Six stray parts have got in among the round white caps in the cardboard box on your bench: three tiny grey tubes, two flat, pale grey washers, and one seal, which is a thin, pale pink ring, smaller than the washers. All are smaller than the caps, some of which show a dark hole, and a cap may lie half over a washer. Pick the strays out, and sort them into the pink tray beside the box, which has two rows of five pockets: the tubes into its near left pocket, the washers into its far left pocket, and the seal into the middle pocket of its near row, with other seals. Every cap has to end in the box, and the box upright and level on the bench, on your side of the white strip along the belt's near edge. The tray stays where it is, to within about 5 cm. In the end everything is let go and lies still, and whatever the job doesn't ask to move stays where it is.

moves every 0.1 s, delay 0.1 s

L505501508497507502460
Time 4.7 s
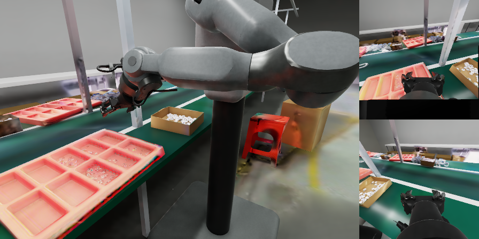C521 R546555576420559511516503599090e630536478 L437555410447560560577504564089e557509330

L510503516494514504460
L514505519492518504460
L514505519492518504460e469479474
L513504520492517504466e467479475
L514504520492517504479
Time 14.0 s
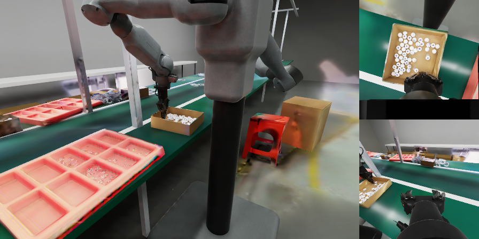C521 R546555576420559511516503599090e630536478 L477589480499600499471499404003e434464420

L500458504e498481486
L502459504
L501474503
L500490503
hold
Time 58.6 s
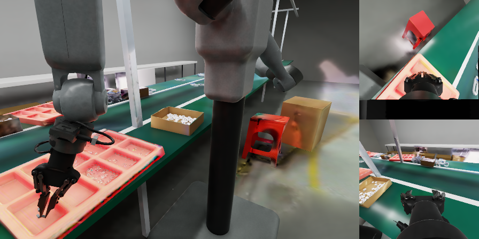C521 R546555576420559511516503599090e630536478 L419590331462590477410459486009e454434346

hold
hold
L500500500500501500514
L500500500499501500510
L500500500500500500507
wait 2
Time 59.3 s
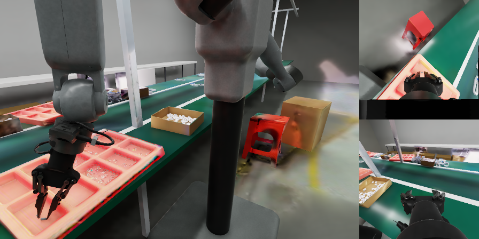C521 R546555576420559511516503599090e630536478 L419590331462590477410459487018e454434347

hold
L504487504
L508475509500498500500
L512473519501496499500
L516478525503494498500
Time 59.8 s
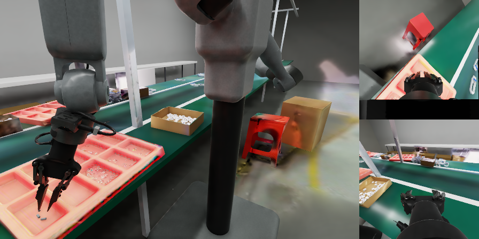C521 R546555576420559511516503599090e630536478 L420584333463590476410459485018e454428350

L518482528503494498500
L518485529503494499500
L518489532503494499500
L518491534503494499500e503489507
L517493535504494499500e502492506
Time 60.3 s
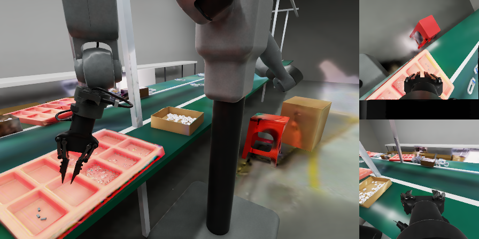C521 R546555576420559511516503599090e630536478 L429576348468592476413462470018e458419353

L518494534503494498500
L518495534503494498500
L516496536504495499500
L517497535504494499500
L518498535503494499500
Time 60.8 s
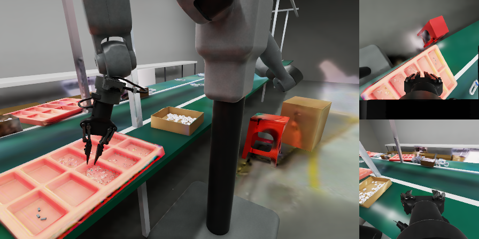C521 R546555576420559511516503599090e630536478 L437574362473593477416465459018e459418353

L517498535503494499500
L518499536504494498500
L519500535504495498500
L518501534504495499500
L519501534503494498500
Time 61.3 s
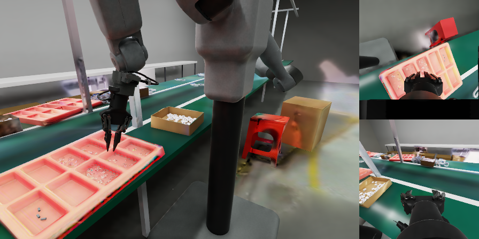C521 R546555576420559511516503599090e630536478 L445573378477595478421469447018e458424349

L519500534503494498500e489522497
L517500535504495499500e487523500
L518501534504495499500
L519501535503494498500
L519500535503494498500
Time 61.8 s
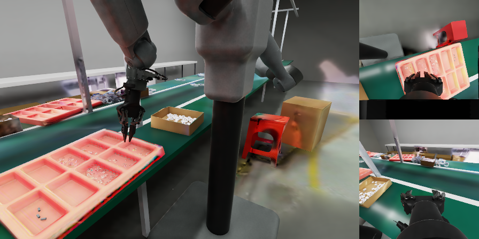C521 R546555576420559511516503599090e630536478 L454573394482596480428474436018e452435348

L517500535504494499500
L517500533503495499500
L518500532503495499500
L518500533503495499500
L518500532503494498500
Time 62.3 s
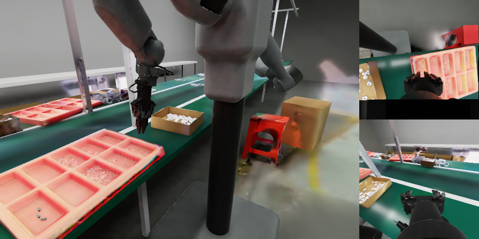C521 R546555576420559511516503599090e630536478 L464573412487598484437479425018e442443362

L517500533503494499500
L515500532503494499500
L516500532503495499500
L515501533503494499500
L516501533503494499500
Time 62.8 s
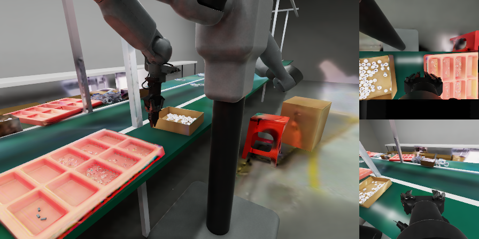C521 R546555576420559511516503599090e630536478 L472573426491599487445484418018e435446377

L515500533503494499500
L516500532503494499500
L515501532503494499500
L516501533503494499500
L516500533503494499500
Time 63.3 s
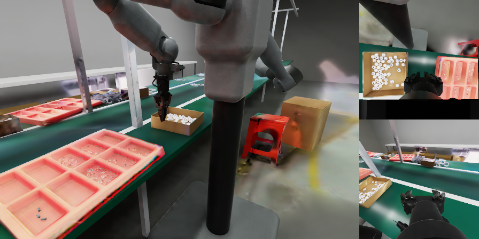C521 R546555576420559511516503599090e630536478 L480573442494599491456490411018e432452393

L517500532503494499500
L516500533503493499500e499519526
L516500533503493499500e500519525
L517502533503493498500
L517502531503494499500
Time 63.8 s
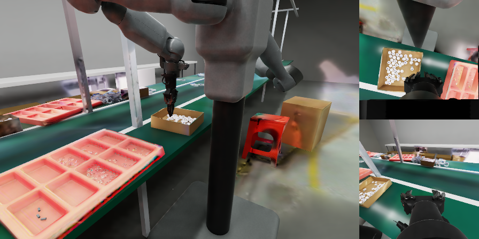C521 R546555576420559511516503599090e630536478 L488573458497600496467495406018e432459406

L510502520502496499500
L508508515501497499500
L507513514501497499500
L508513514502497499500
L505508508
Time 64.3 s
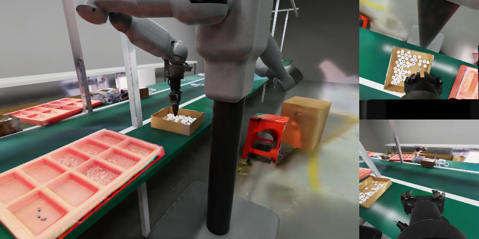C521 R546555576420559511516503599090e630536478 L493577468499600499475498403018e433466415

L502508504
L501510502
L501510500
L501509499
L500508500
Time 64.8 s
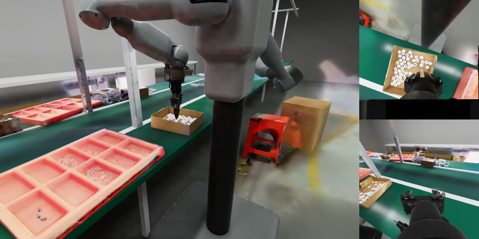C521 R546555576420559511516503599090e630536478 L494581469499600499475499403018e433469417

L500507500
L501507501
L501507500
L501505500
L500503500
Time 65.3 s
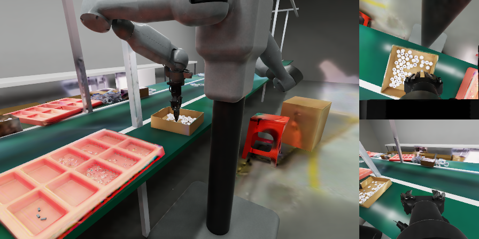C521 R546555576420559511516503599090e630536478 L494584469499600499476499403018e434471417

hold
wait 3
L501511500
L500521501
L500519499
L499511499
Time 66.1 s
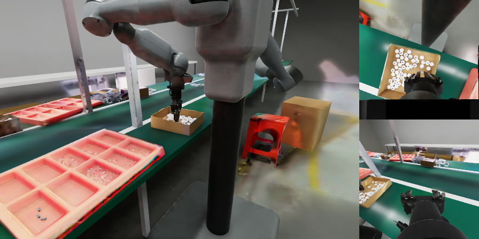C521 R546555576420559511516503599090e630536478 L494589469499600499475499403018e434474418

L500506500
L500504500e501497507
L500503500e501496507
L500503499
L500503499500500500483
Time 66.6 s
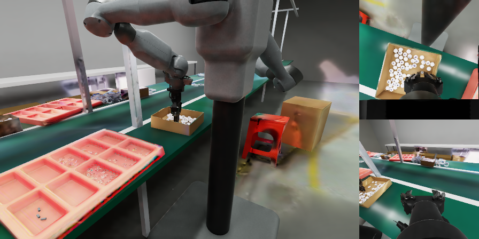C521 R546555576420559511516503599090e630536478 L494591469499600499475499403016e435474420

L500503499500500500483
L500502497499500500490
L500502497499500500490
L500502497499500500490
L500502497
L500502497
L500496497
L500490497
L500475498
L500463501
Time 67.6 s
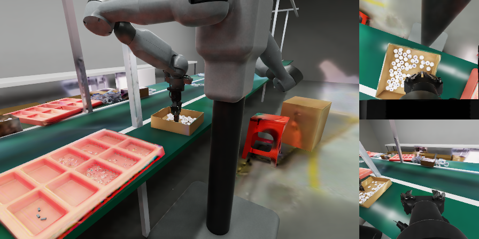C521 R546555576420559511516503599090e630536478 L494589469499600499475498403010e434472420

L500458502
L500459501
L500475502
L500491502
L501499499
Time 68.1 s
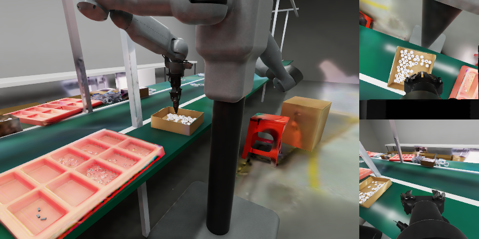C521 R546555576420559511516503599090e630536478 L493573470499600499475499403010e433462416

L501499499
L501499499
hold
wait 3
L490499489499502501490
L481499478498505502490
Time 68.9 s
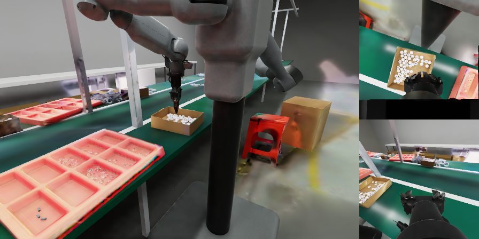C521 R546555576420559511516503599090e630536478 L493573469499600499475499403010e433462415

L476501472498506502490
L477501472498506501490
L477500472498505501490
L476500472499505502490
L477501472499506502490
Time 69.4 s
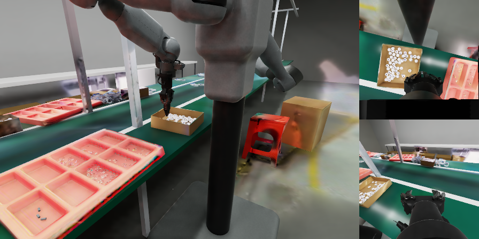C521 R546555576420559511516503599090e630536478 L481573456496600496465495406010e432455401

L478501471498506501490
L477500472498506501490
L476500472498505501490
L477500472498505501490
L477500472498505502490
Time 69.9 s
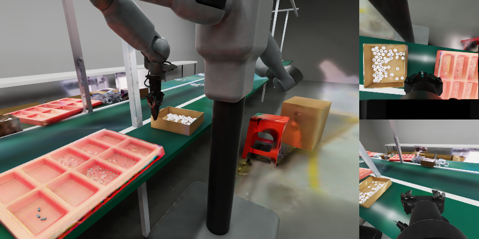C521 R546555576420559511516503599090e630536478 L468573440493600494454491412010e434449382

L477501473498505502490
L478501473498506501490
L477500472499506501490
L476500472499505501490
L477501472498505501490
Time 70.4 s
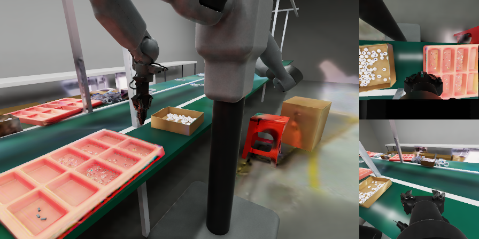C521 R546555576420559511516503599090e630536478 L456573427490599492444488418010e440446364

L476501472498505501490
L475500472498504502490
L475500472498504502490
L476501473499505501490e523509463
L475501472499505501490e524510464
